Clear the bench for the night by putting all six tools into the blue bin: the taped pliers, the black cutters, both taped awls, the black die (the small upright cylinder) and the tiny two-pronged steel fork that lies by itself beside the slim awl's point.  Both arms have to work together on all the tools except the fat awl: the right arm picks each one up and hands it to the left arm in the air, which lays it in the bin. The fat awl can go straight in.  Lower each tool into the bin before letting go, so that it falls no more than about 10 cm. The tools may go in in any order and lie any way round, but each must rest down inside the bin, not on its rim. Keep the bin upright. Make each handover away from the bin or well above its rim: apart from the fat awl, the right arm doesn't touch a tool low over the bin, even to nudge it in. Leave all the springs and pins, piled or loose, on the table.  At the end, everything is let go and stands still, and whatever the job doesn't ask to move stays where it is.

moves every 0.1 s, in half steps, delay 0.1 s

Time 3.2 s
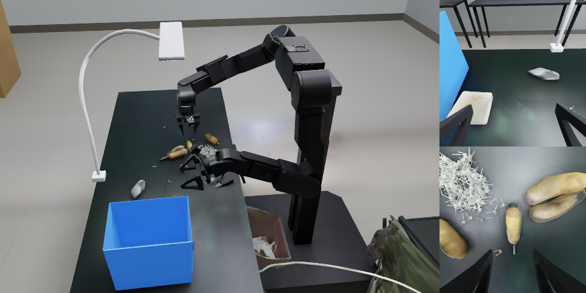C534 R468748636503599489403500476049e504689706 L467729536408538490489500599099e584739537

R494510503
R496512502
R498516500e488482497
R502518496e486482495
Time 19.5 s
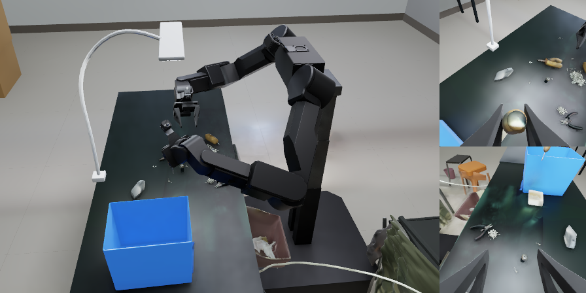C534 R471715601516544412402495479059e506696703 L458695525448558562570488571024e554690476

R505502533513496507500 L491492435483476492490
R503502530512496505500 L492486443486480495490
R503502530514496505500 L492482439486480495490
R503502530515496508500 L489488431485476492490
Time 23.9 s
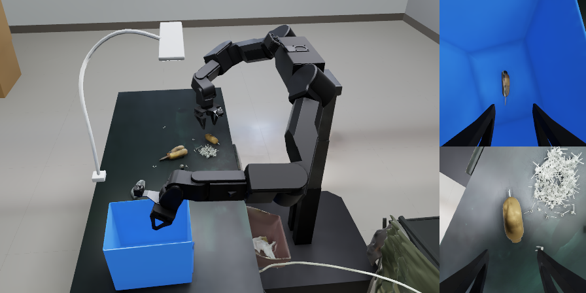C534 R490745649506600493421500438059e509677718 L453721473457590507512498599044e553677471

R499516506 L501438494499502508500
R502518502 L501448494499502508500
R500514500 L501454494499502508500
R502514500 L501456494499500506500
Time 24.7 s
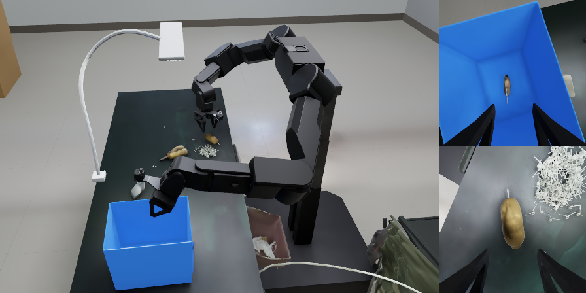C534 R490750649506600492421500439059e510679718 L454709473453588508514499599044e555673469

R492502503 L501462494e509474491
R492502503 L501468494499500506500e509474491
R494500503 L503478490
R496500502 L502490496
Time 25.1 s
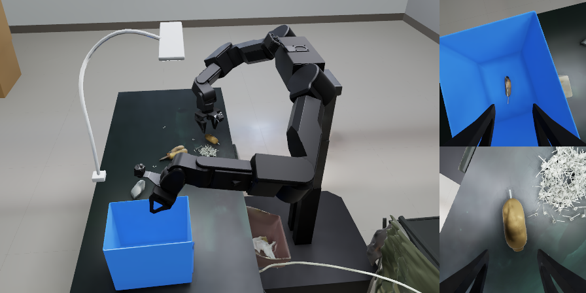C534 R490751649506600493421500439059e510679718 L454705472451587508515499599044e555670468

R496498502 L500490500
R496498502 L500490500
R496498502 L500490500
R496498502 L500490500
R496498502 L500490498
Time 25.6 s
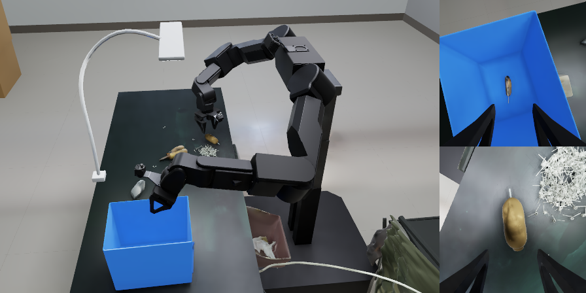C534 R490751649506600493421500439059e510679718 L454704473451587508515499599044e556670468

L500494498
hold
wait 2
R498506498500492500500
R498514496500484500500
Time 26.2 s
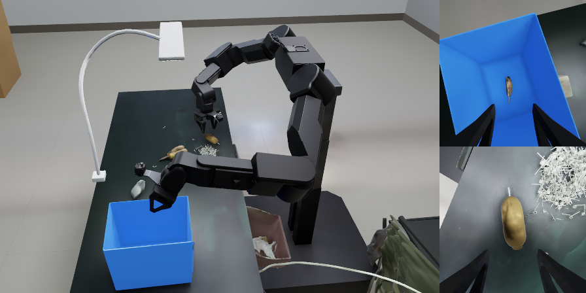C534 R490751650506600493422500438059e509679717 L454704472451587508515499599044e556669468

R497520490500484500500
R501524488498486500500
R505528492498494498500
R515530495e495502493
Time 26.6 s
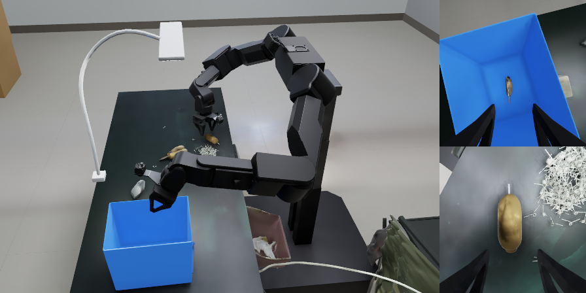C534 R488754649505600494429499430059e508681715 L454703472451587508515499599044e556669468

R512528497e492494495
R507516507
R500508502
R498510500
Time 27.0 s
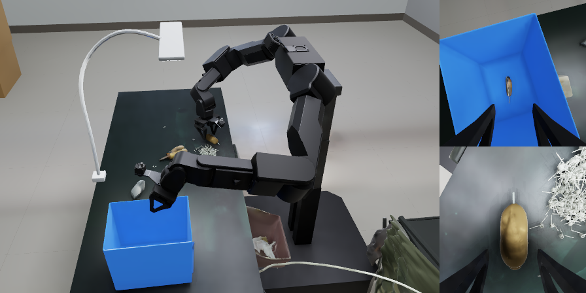C534 R490758648507600494429501430059e507682714 L454703472451587508515499599044e556669468

R500516498
R504520496e492498495
R508516497e492494495
R508508505
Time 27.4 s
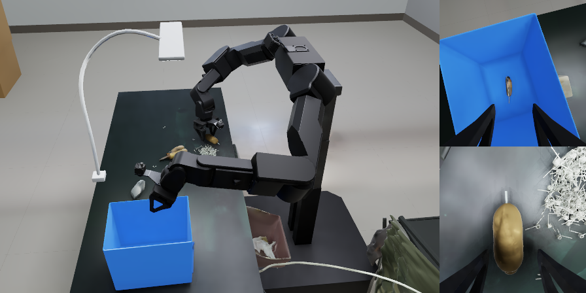C534 R489760648506600493428500430059e507682713 L454703472451587508515499599044e556669468

hold
R496498500
hold
hold
R498500500500500502460
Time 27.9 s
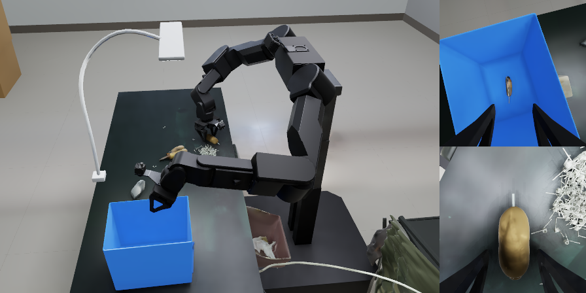C534 R490761648507600494429501430059e506682713 L454703472451587508515499599044e556669468

R500500500500500500460
R502500500500498500460
R502500500500500500470
R502500500500500500470
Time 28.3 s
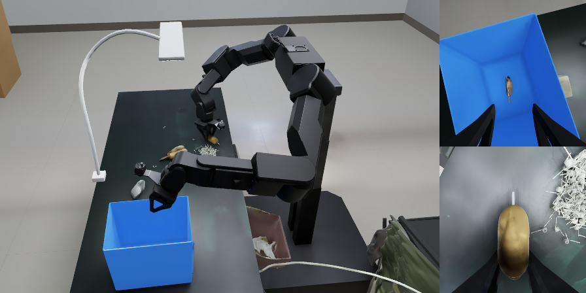C534 R490761648507600494429500430031e506682713 L454703472451587508515499599044e556669468

R502500500500500500470
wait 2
R502472500 L500496522501510506516
R502442500 L501492546503518510515
R493420493494500501490 L504492563503522512509
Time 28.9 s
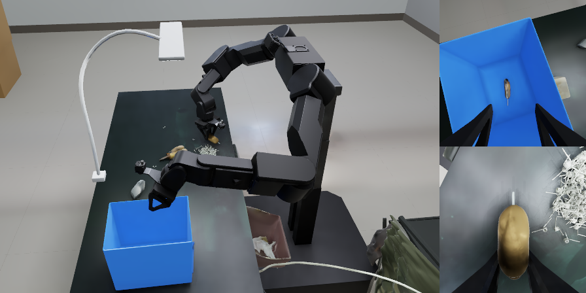C534 R491758647507600494428501430031e506680713 L453702475448585511519499598055e556669468

R486418499494502501490 L507498569505524513500
R492436501496502500490 L508498561505522513500
R490450479488506495490 L508496561505522513500
R488458461479512490490 L509496567507524513500
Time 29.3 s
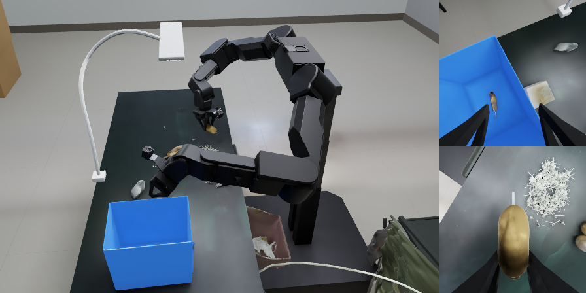C534 R489744644508599489427498431031e504673715 L453700488442579522534499594059e558670468

R483470466481510492490 L508498557505520511500
R476472461479512492490 L510500559507522509500
R473468449475514489490e489494489 L511498567509526511500
R477474453479512492490e487496489 L508502557507520509500
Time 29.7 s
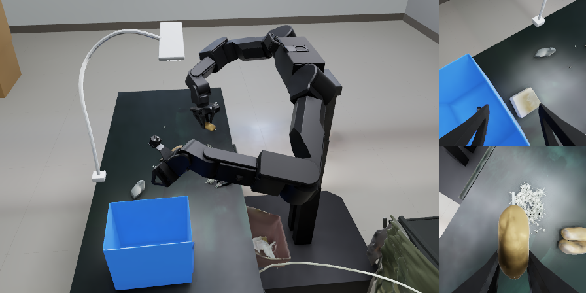C534 R487739637515595473422495437031e504672715 L455697500440572535549499587059e559671468

R476474455481512492490 L512504562509522507500
R479474448475514489490 L512502576513528509500
R481478454479510492490 L510504561511522507500
R483480452479510490490 L512506562512520505500
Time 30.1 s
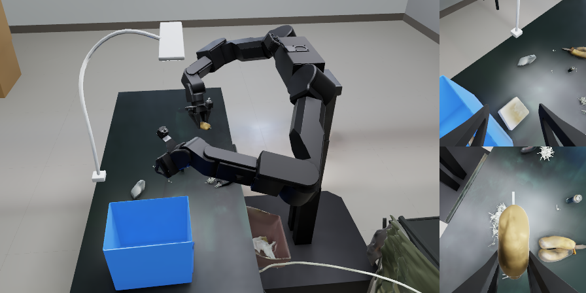C534 R483733627517589458417490445031e502672713 L457695511442566548563498578059e559673468

R486480444475514485490 L515502570513526507500e489534513
R487486454479510488490 L514504562512522505500e489534513
R491486455479510488490 L512506564514522505500
R485482450475514485490 L517504568513526507500
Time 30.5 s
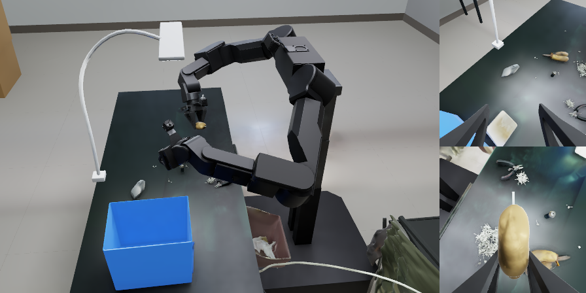C534 R480728618519580444413488453031e500674710 L459694522447559561574496567059e556677470

R490484457479510488490 L510504557512520505500
R489484453479510488490 L512506562514522505500
R485480446473514485490 L517502568515526508500
R489486455479510488490 L510508557512520503500
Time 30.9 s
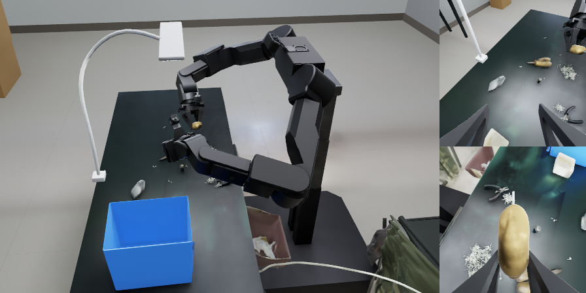C534 R477723609520569430408488462031e499677708 L462692533455551574584497554059e554681472

R491486455479510488490 L512508560512522503500
R485480448473514485490 L515502566514526505500
R488486457479510488490 L506502555512520503500
R493488455481508488490 L504502557514518505500
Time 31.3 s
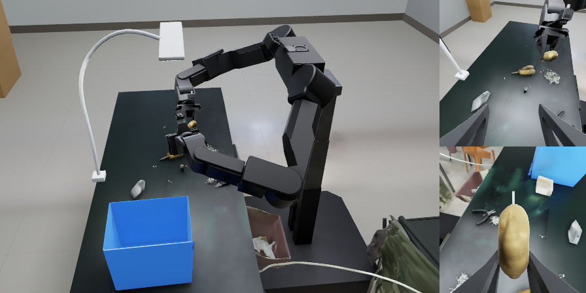C534 R474719600518556419405489471031e499682704 L466693545467543584592497538059e549685476

R485480450475512485490 L506502563515522508500
R489482455477512488490e505540474 L504506559512520505500
R493486455479510488490e505544472 L498512562512518503500
R489482453475512485490 L498514564514518505500
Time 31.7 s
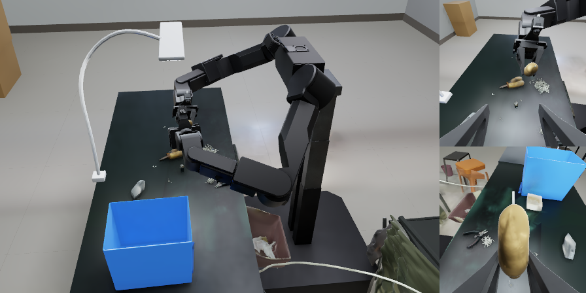C534 R471714591515542411403492479031e498687699 L469692557478534591597499524059e543691481

R487482454477510486490 L495518568516516504500
R489482455479510488490 L495524570516514502500
R488486459479510488490 L492530559514512499500
R493488465481508488490 L493530552514510497500
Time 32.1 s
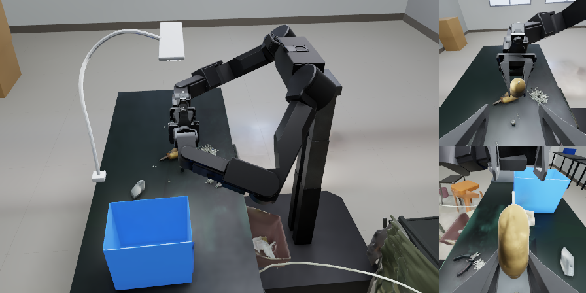C534 R468710583511528404401496488031e498692695 L469694569488525596599502512059e537697488

R498498480491504491490 L492528541509502495500
R501502494 L493524533503498494500
R500504500 L497516526
L499512526
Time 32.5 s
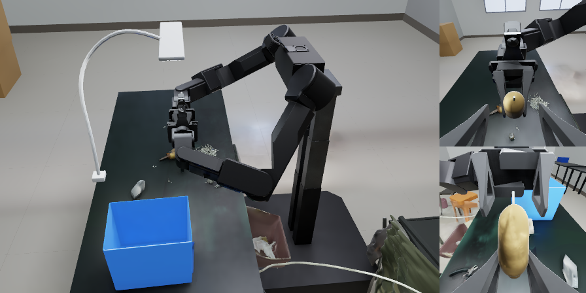C534 R467709579510522403401499490031e498695692 L467697576491521597600501509059e533701494

L500512524
L502512524
R500504500 L504514524
R500504500 L504514522
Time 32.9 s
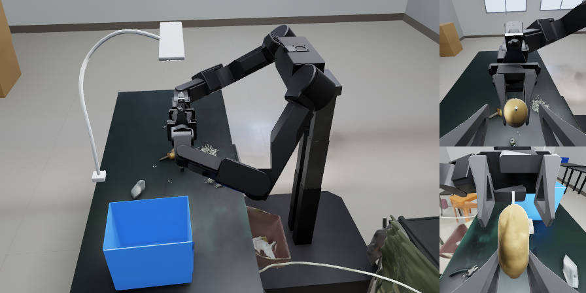C534 R467709579510522403400499490031e499695692 L467697580490521597600501510059e532703497

L504512522
L502510522
L502510516
L505510511
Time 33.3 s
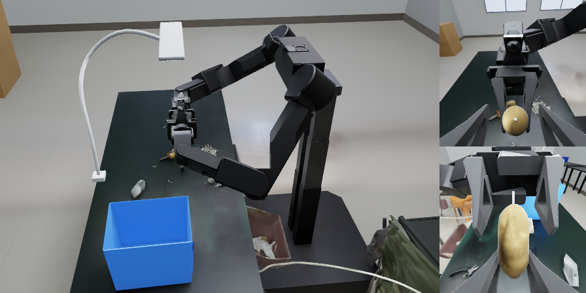C534 R467709580509522403400500490031e499695692 L466698583490521597600501510059e531704498

L503510506
L503510506
L503510506
L503510506
L503506506
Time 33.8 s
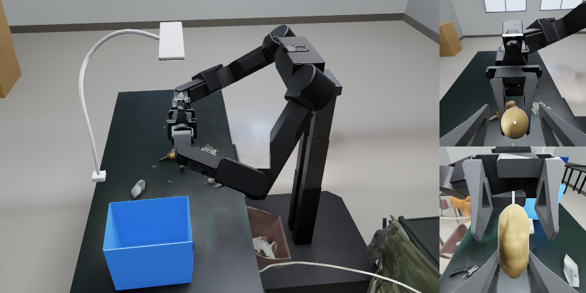C534 R467709579509521403400500490031e499695692 L467699583491521597600501509059e531705499

hold
hold
hold
hold
L500500500500500500460
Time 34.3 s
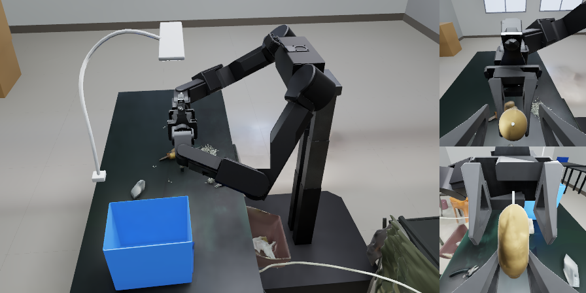C534 R467709579509521403400500490031e499695692 L467699584491521597600500509059e531705499

L500500500500500500460
L500500500500500500460
L500500500500500500473
L500500500500500500473
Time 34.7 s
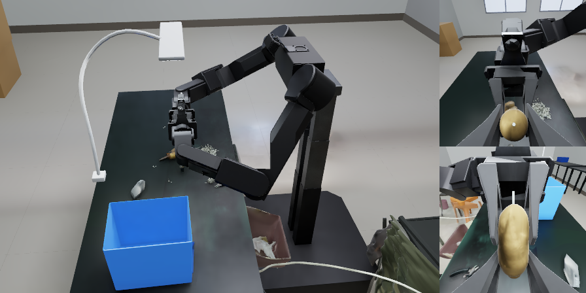C534 R467709579510521403400500490031e499695692 L467699584491521597600500509028e531705499

L500500500500500500473
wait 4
R500500500500500500525
R500500500500500502525
R500500500500500500523
R502502500500500500506
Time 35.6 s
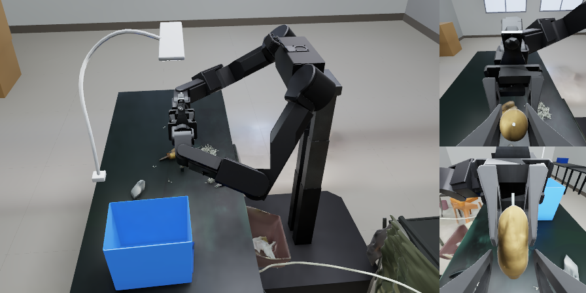C534 R467709579510521403400500490051e499695692 L467699584491521597600500509028e531705499

hold
hold
hold
R499496512 L503494470
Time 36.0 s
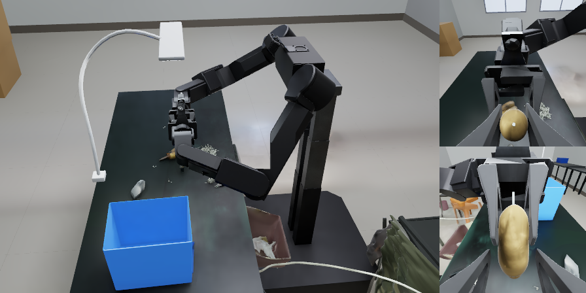C534 R467709579510521403400500490054e499696692 L467699584491521597600500509028e531705499

R497494526 L506488440
R493496525 L498492441
R490496535 L487498432490486495490
R492496539504504500500 L485494430489480493490
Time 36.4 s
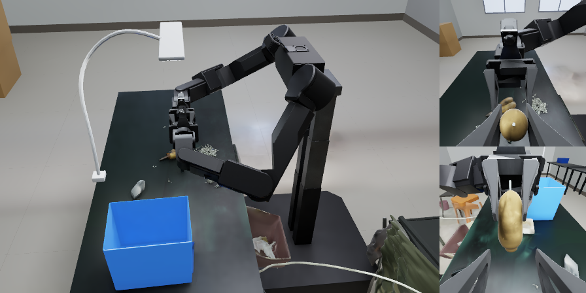C534 R467709581510521403401500490054e499695693 L468698577491521597600499510028e534702494

R492494541504504500500 L492492423488480495490
R490498541508506499536 L492490419487476493490
R490502537512510497536 L490496423485474490490
R493502531510508497523 L499498436487480493490
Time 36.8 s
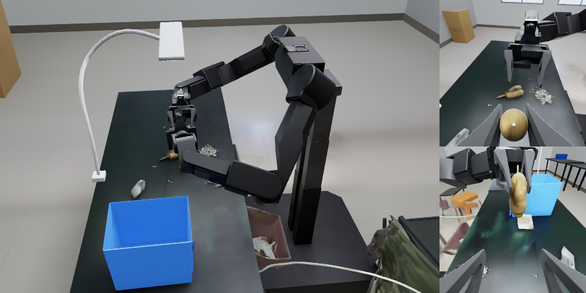C534 R466709586508524403400503493076e501694697 L465697564477529593597495525028e540697487

R497502528510506497505 L495496433489478491490
R496508524515508495500 L493496429487476491490
R498506522512506497500 L495496433487480493490
R498506522512508497500 L493494431487478491490
